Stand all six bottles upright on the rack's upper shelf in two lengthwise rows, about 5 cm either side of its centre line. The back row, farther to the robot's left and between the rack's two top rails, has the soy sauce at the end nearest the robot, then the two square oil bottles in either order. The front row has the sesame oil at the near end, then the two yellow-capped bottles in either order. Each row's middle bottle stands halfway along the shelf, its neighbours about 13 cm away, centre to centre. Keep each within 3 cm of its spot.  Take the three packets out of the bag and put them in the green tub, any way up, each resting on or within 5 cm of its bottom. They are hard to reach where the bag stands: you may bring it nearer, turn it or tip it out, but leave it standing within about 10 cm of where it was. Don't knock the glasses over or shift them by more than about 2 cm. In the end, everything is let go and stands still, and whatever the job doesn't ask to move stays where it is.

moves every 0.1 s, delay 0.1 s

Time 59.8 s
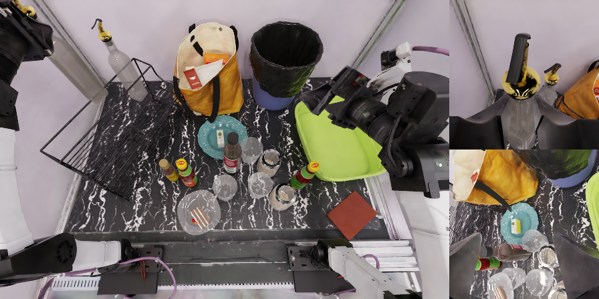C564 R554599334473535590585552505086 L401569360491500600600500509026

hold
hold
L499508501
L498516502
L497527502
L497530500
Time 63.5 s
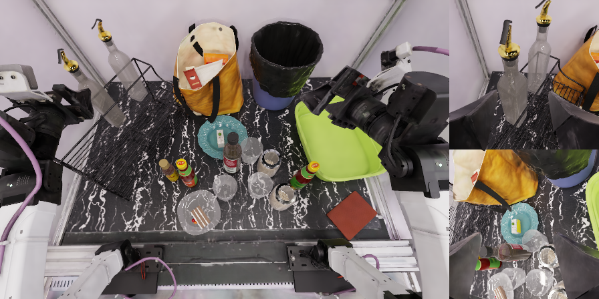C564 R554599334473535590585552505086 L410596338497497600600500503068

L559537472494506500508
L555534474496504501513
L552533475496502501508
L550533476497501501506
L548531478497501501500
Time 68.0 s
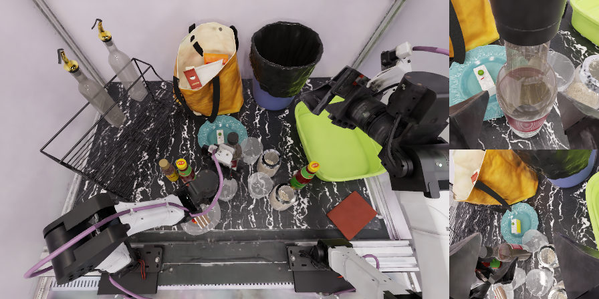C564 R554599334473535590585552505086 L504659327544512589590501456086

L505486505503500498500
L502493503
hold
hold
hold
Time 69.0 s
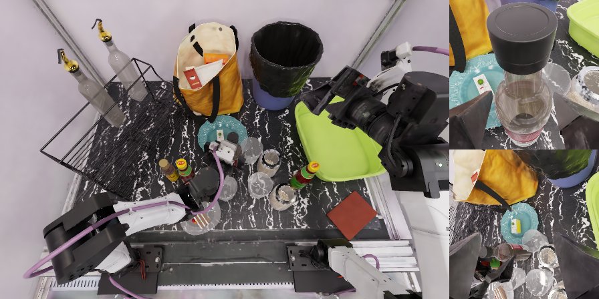C564 R554599334473535590585552505086 L506656328544509589590501455069

L500500500500500500460
L500500500500500500460
L500500499500500500460
L500499500
L500497500
L499487499501500499490
L498478498
L495462497
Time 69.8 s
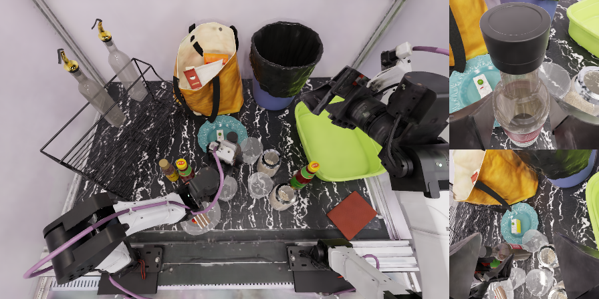C564 R554599334473535590585552505086 L506656328544509589589501455061

L492446495
L490433494
L489432493
L488441493
L487452493497500504490
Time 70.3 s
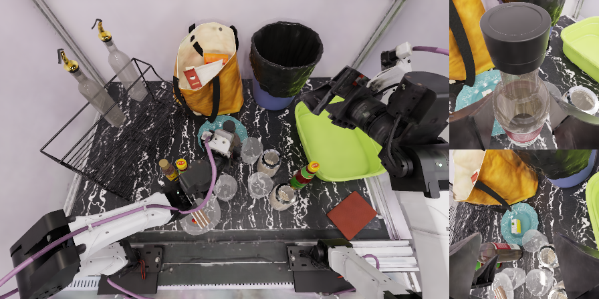C564 R554599334473535590585552505086 L504636327545504589590499455061

L488464493496500505490
L489471493496500505490
L491484494497500504490
L493493495498500503490
L495497496
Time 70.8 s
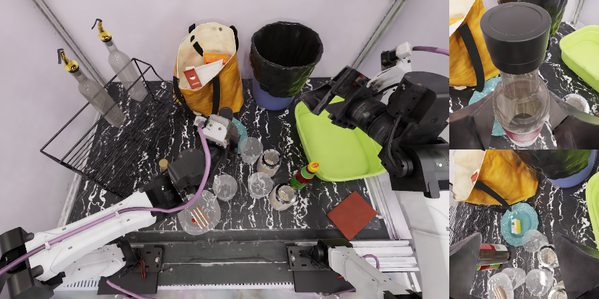C564 R554599334473535590585552505086 L502623326544508589590501456061

L495495497
L496493497
L496492497
L497491498
L497492498
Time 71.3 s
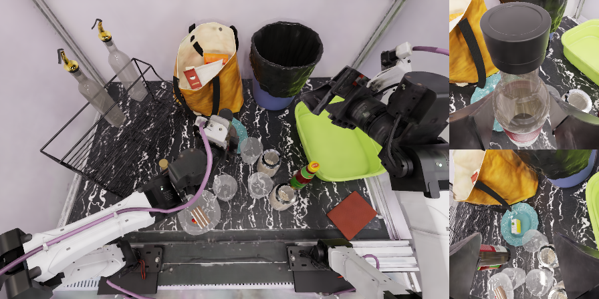C564 R554599334473535590585552505086 L501624326544510589590502456061

L499495499
hold
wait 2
L493496504500498500490
L485492506500496500490
L467483512500492500490
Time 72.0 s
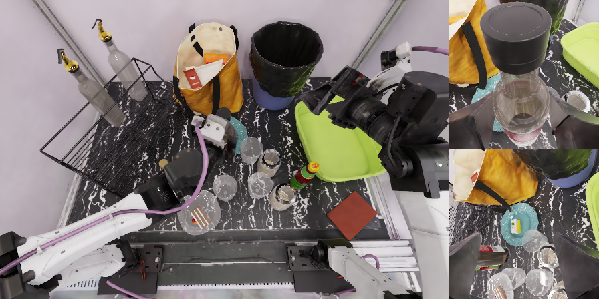C564 R554599334473535590585552505086 L500622325544509590590501456061

L453474516500489500490
L441467519500486499490
L436465519500485500490
L435470516499485501490
L435476513498485502490
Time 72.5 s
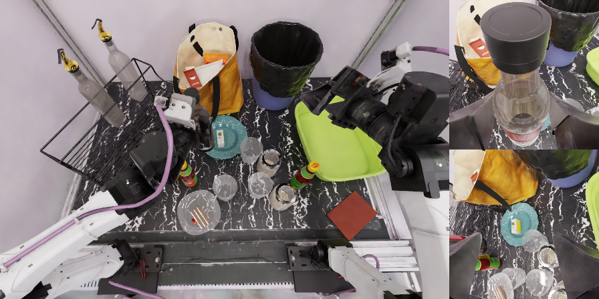C564 R554599334473535590585552505086 L480610332528506596596500472061

L435480507497485503490
L435481503496485503490
L434480499496486503490
L434479496496486502490
L434481494496486502490
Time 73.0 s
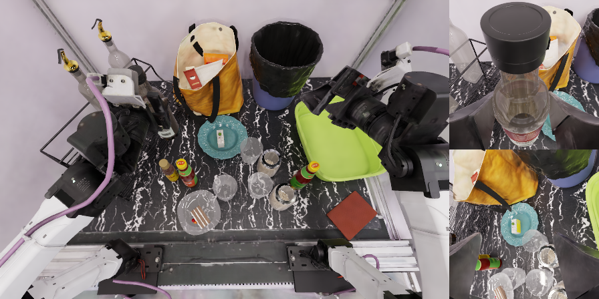C564 R554599334473535590585552505086 L453597335506505600600499494061

L435483493496486502490
L436484494498487505490
L436485494500487507490
L437485494503488510490
L437483495505488512490
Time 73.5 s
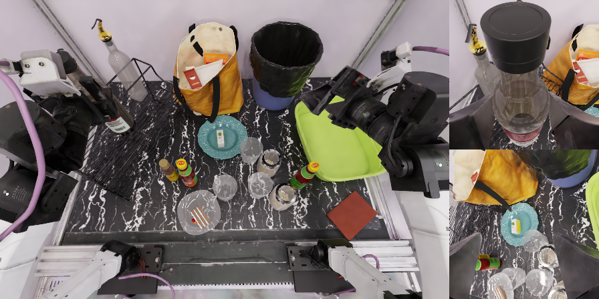C564 R554599334473535590585552505086 L424586332483503599599501517061

L438482495507488514490
L438481497509488515490
L449489500510491515490
L459500504509493515490
L476514508506497513490
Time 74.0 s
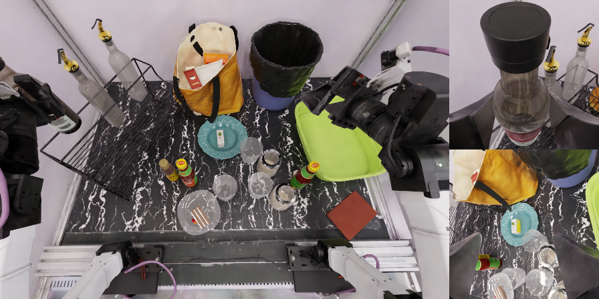C564 R554599334473535590585552505086 L397579326463490592591513538061

L487519510505500511490
L496520509504501508490
L499519507504502505490
L501516506504501503490
L501515506503501502490
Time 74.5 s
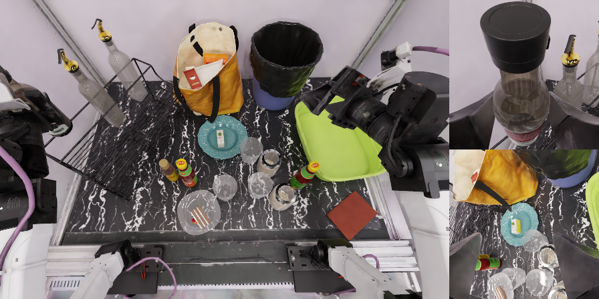C564 R554599334473535590585552505086 L392586327462484591589521541061

L500512506
L500510506
L500508506
L500509506
L500511506
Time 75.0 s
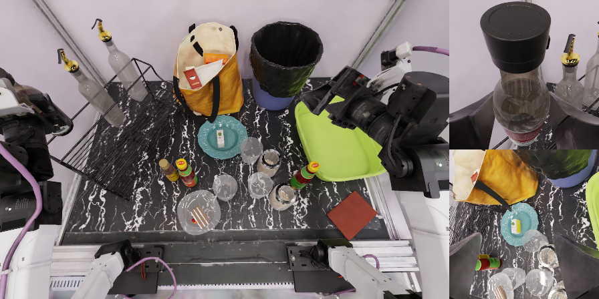C564 R554599334473535590585552505086 L392586327462481590589521542061

L500510505
L500507504
L501503503
L500501502
L500503502
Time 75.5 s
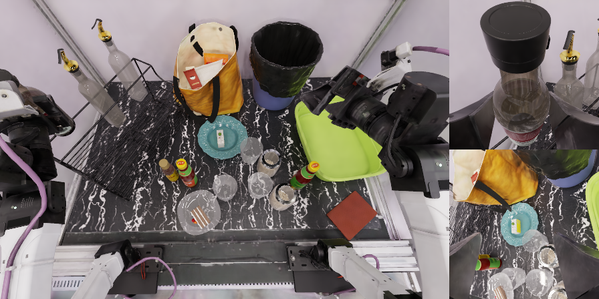C564 R554599334473535590585552505086 L392588327462480591589521541061

L500503502
L500503501
hold
hold
hold
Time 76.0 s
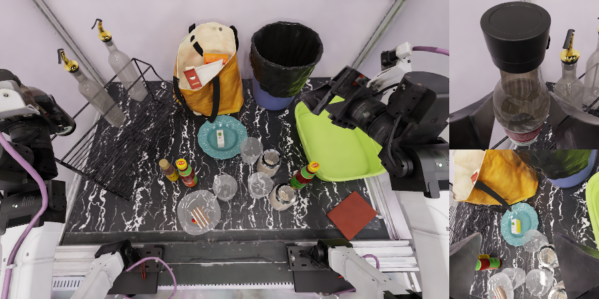C564 R554599334473535590585552505086 L392589328463481591589521541061

hold
L500505500
L501509500
L501513499
L501512498
L503507496501500497490
L504503495500500495490
L500500497499500492490
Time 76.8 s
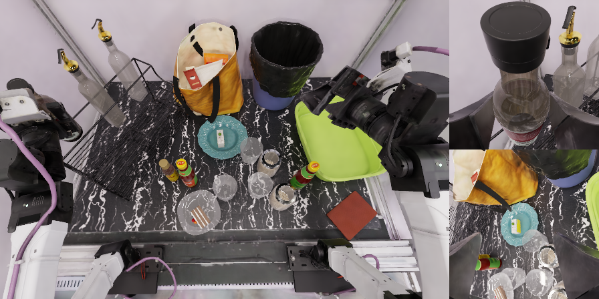C564 R554599334473535590585552505086 L392596329462485591589522540061

L495503499497500490490
L491504501496499488490
L489501503496499487490
L489502504497500487490
L490505505497501488490
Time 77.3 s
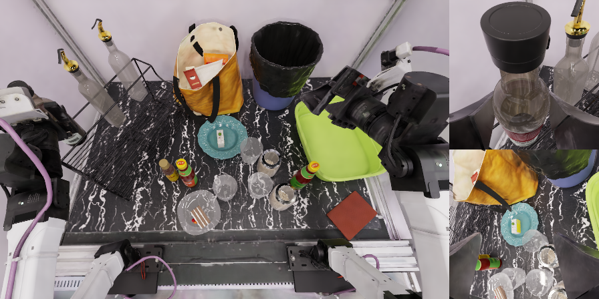C564 R554599334473535590585552505086 L390600330461494592590516540061

L489510505497501488490
L489512507497501487490
L491512506498501488490
L493512505499501489490
L495513503500500491490
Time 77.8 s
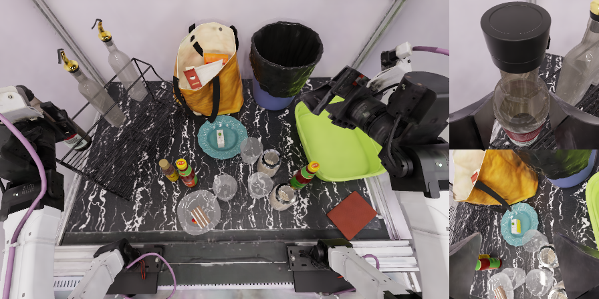C564 R554599334473535590585552505086 L385609332460506591592508539061

L496516503500500492490
L497523502500500493490
L498528502501500494490
L499522501502500496490
L499513501503499497490
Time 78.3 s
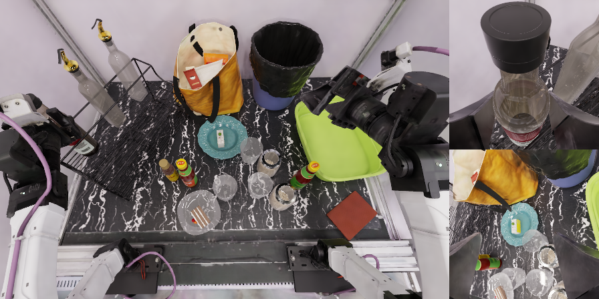C564 R554599334473535590585552505086 L384618332461511591592503539061

L499500501504499498490
L499501500503499498490
L499501499502499498490
hold
L499501499
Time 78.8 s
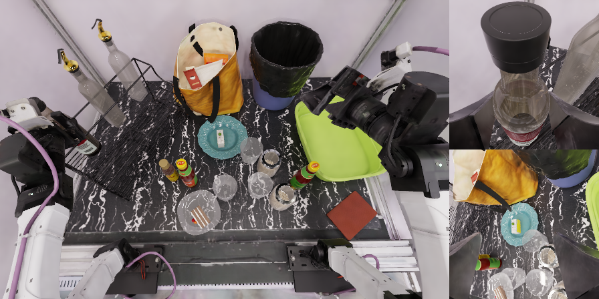C564 R554599334473535590585552505086 L384620333461509592592503539061

L499501498
L499501498
L499501498
hold
hold
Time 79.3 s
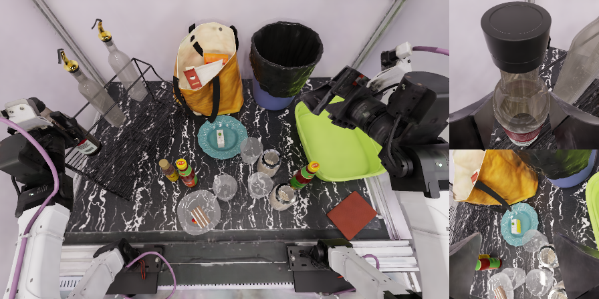C564 R554599334473535590585552505086 L383620333461508592592501539061

hold
hold
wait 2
L500499500
L500496500
L500496500499500500526
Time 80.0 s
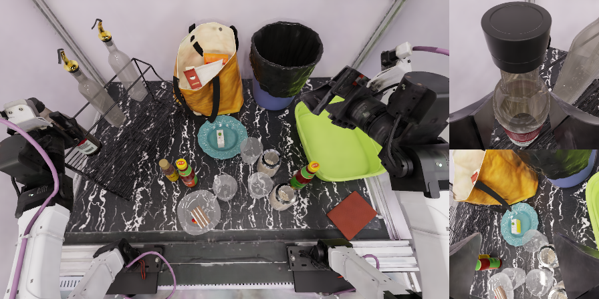C564 R554599334473535590585552505086 L383620333461508592592500539061

L500497500499500500526
L500496500499500500525
L500495500
L499493500
L499493501
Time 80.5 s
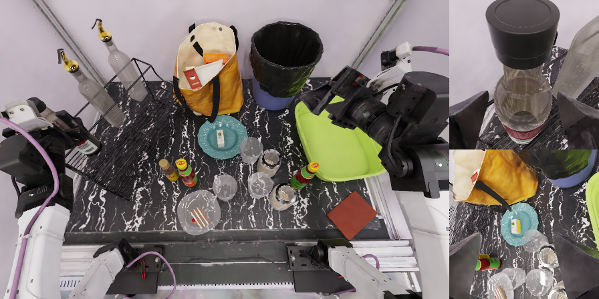C564 R554599334473535590585552505086 L384621332461510591592500539086

L499492501
R513503498500503496500 L505487489
R526505497500506493500 L510483476
R546510494500510487500 L519481461
R561514490500513483500 L524481452501501501500
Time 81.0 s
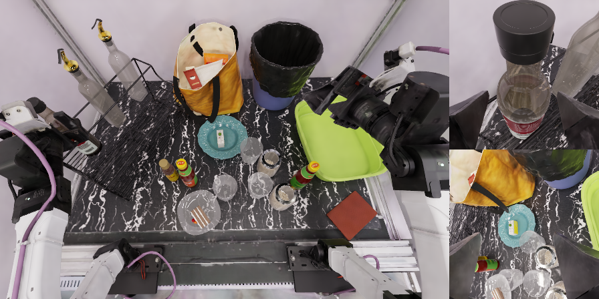C564 R558599335477535591586550503086 L385617329461509592592500539086

R568518486498514479500 L537492455498505499500
R570520485496514478500 L546505462494509498500
R570521486494513477500 L558518475491514497500
R571523487492513477500 L562523481489516498500
R571523487490513478500 L559525488489515498500
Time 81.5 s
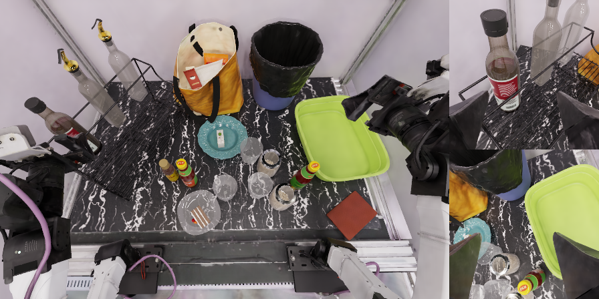C564 R585603332504537593594531484086 L403609313473503596596500527086

R570523488490513478500 L553524490490513499500
R562523490489511481500 L547520491492510500500
R555523492489509484500 L544518492493508500500
R540516496492506487500 L547517493494509501500
R529511498494504490500 L549517494494509501500
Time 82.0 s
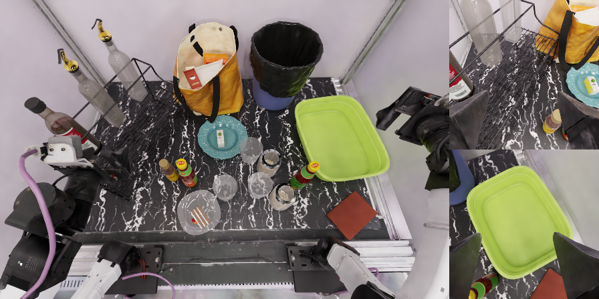C564 R609609327528543586594508466086 L429614309501511599600500499086

R516506500496502493500 L555518496494511502500
R510504501498501496500 L560521497494512502500
R507503501 L564521498494514502500
R505503501 L567517497496514501500
R505502501 L570514498497515500500
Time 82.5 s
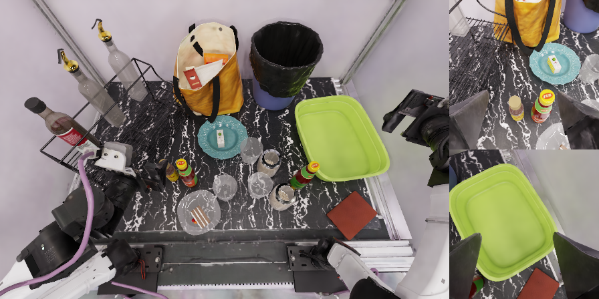C564 R614611327532544584593501464086 L454620305525519595597501474086

R504503501 L573512497498517500500
R504503501 L575509497499518499500
R503503501 L577504496499520497500
R501503501 L581500494500522496500
R500502500 L583498492500523495500
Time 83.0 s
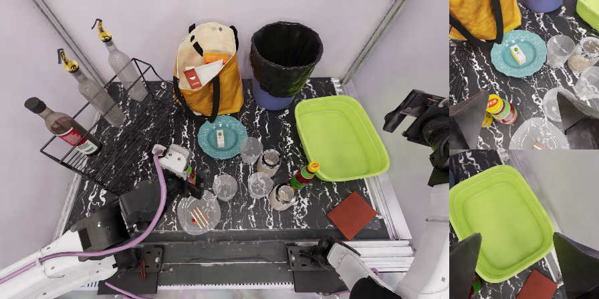C564 R615611327533544584593500464086 L480629305544529585588505453086

L585499490500524496500
L585501489500525497500
L585503489500526498500
L585503488500527499500
L585504488501527499500
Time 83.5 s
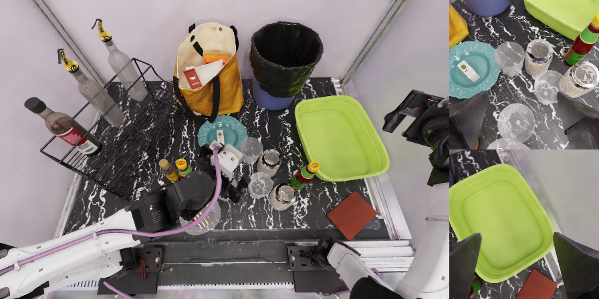C564 R615612327533544584593500464086 L510633303565533569573501432086

L585505486501527499500
L583509487501526500500
L582512487502525500500
L572514490502521500500
L561516492502517499500
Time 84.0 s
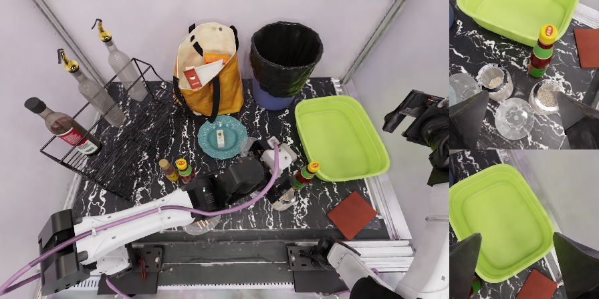C564 R615612327533544584593500464086 L539639302580536548552498415086

L542513493503513499500
L530507495503509498500
L519501494504507498500
L514496495504505497500
L510496495504504498500
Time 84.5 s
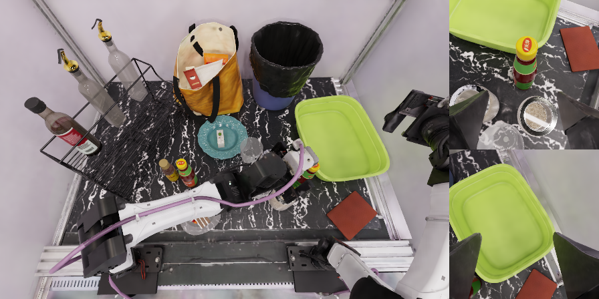C564 R615612327533544584593500464086 L551645302584537539543498410086

L509497495503503498500
L508498495503503499500
L509498495503503499500
L508499495503503499500
L505500497
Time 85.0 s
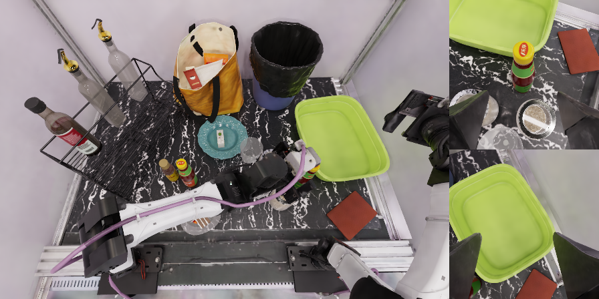C564 R615612327533544584593500464086 L552644302585536538541499409086

L502501499
hold
hold
L499502501
L499502500
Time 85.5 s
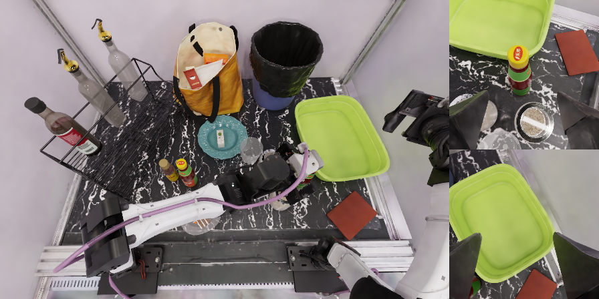C564 R615612327533544584593500464086 L554643301586534537539500408086

L499502500
L499502500
L499502500
L499502500
L499502500
L499502500
L499502500
L499502500
L499502500
L500502499
hold
L500502499
L505505504
L510509507
L518512512
L525510514
L527505515501500497500
L527502516501500496500
L525503515501500496491
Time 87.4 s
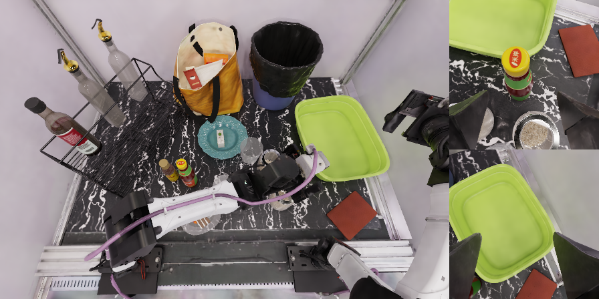C564 R615611327533544584593500464086 L560652304585538536539500408086

L524504515501500496491
L518502513501499496484
L513499511501499496490
L508492509501499496493
L506486508502499496500
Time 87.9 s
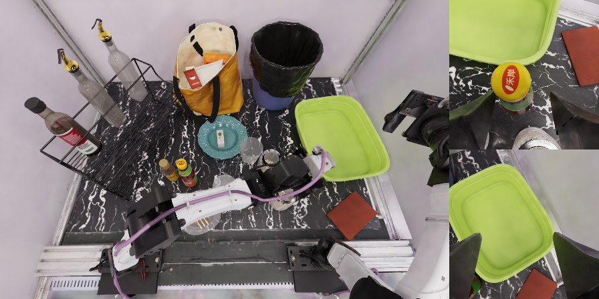C564 R615612327533544584593500464086 L567659306585539535538500408069

L505484508502499496500
L504485507502499496500
L503487507501499497500
L502489507501499497500
L502490506501499497500
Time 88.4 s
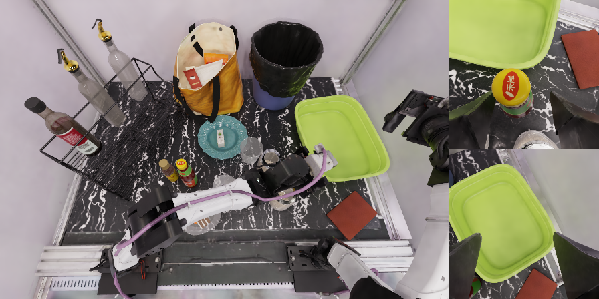C564 R615612327533544584593500464086 L568657307586537536538500408068

L500494505
L499498503
hold
hold
hold
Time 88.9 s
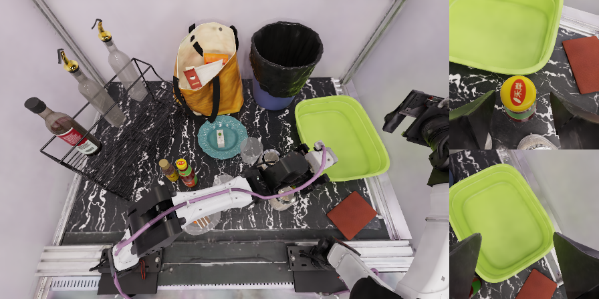C564 R615612327533544584593500464086 L568656308586535537539500408068

hold
L500500500500500500460
L500500500500500500460
L500500500500500500460
L500500499500500500463
L500500499500500500464
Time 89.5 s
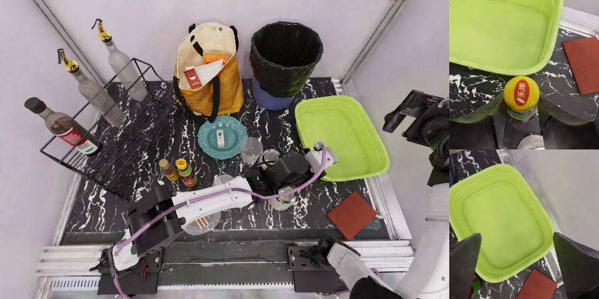C564 R615612327533544584593500464086 L568655309586535537539500408036

L500501499500500500464
L500500499
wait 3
L503485501502500496490
L506469502504500491490
L505453503504500490490
L504438503505500488490
L499418503505499488490
L495399504505499488490
L491377507506495487490
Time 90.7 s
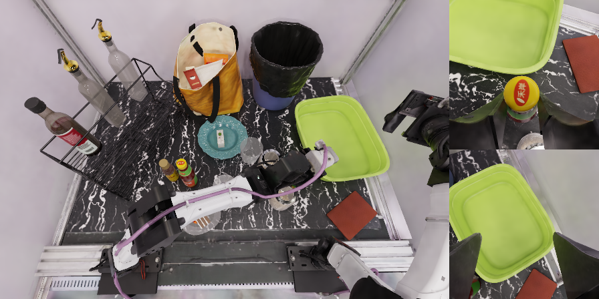C564 R615612327533544584593500464086 L568655308585537536539500408036

L486358509506492485490
L476353513506488484490
L466357515506485484490
L450378520505483487490
L439399525504481489490
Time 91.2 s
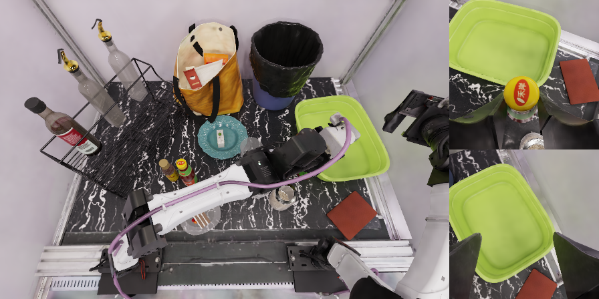C564 R615612327533544584593500464086 L567626311584533543546500411036

L427419530503480491490
L420429534503480491490
L416435534504480491490
L414440532505481491490
L416445531506482491490
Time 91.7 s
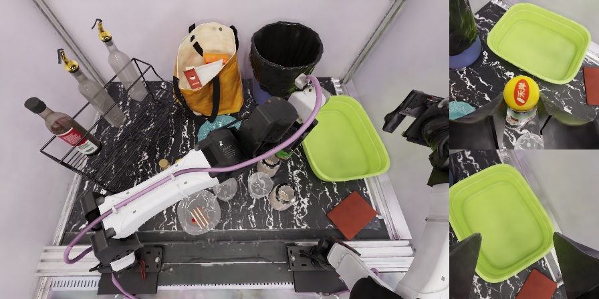C564 R615612327533544584593500464086 L543612323573534560563500423036

L418449529506483490490
L420452527507483491490
L421454527507483491490
L421454525507484492490
L421455525508484492490
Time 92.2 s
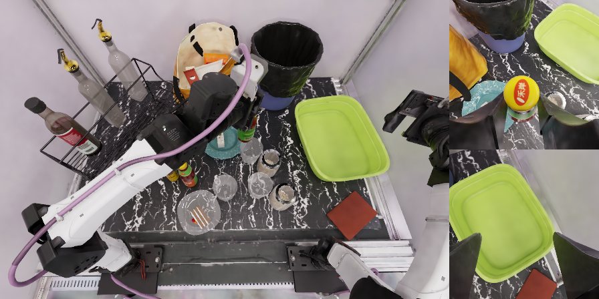C564 R615612327533544584593500464086 L514606336558534574578500438036

L421457524508485493490
L422459522508485493490
L424460521509487494490
L426462520509488495490
L428463521509488496490
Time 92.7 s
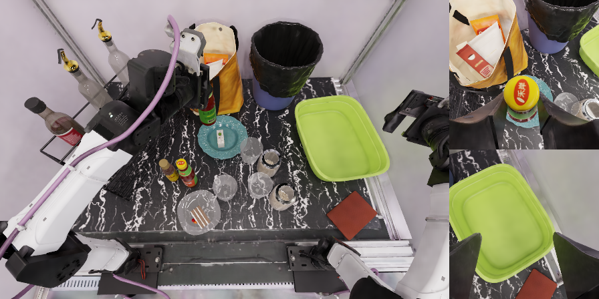C564 R615612327533544584593500464086 L484601349540532586591499458036

L430463523509489497490
L434463527510489498490
L437459531510490498490
L443457539512491498490
L449461547512491498490
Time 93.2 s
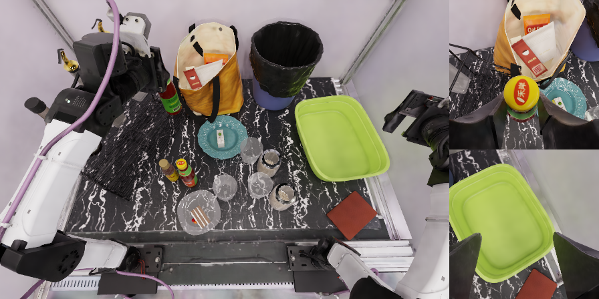C564 R615612327533544584593500464086 L455599360522534591597499477036

L460474544511493499490
L470484538510495500490
L484493525511498500490
L494492516513501499490
L500491510515502499490
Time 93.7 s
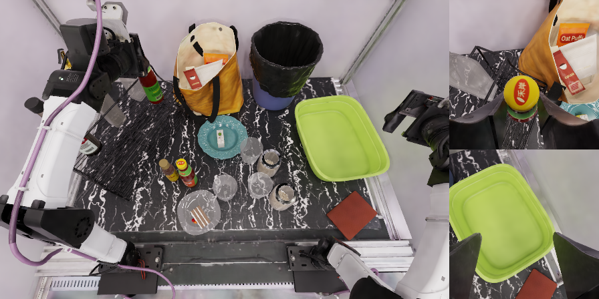C564 R615612327533544584593500464086 L439606375511537592599499489036

L502491505515502499490
L500481502516502499490
L500469501519502499490
L500458500520502498490
L499461498518501499490
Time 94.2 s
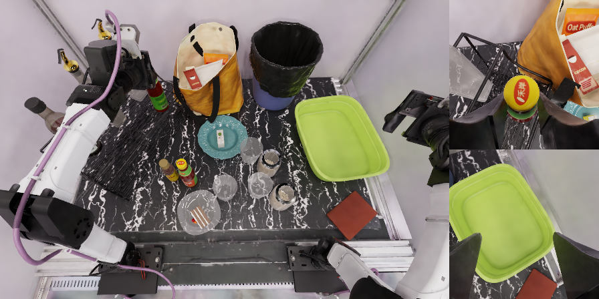C564 R615612327533544584593500464086 L440619377512538592599499488036

L499471497513501499490
L499481496508501500490
L498491494504501501490
L498501493500501501490
L498501493
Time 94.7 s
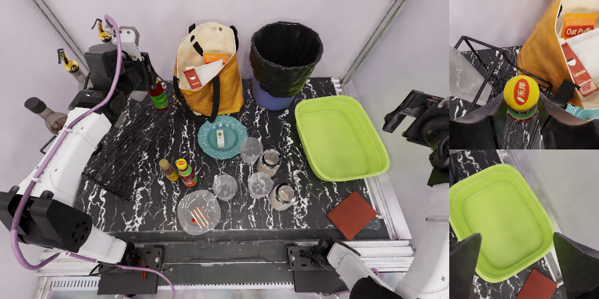C564 R615612327533544584593500464086 L440619377512535593599499488036

L498500493
L498500493500501501532
L498500493500501501532
L498500493500501501531
L498499493
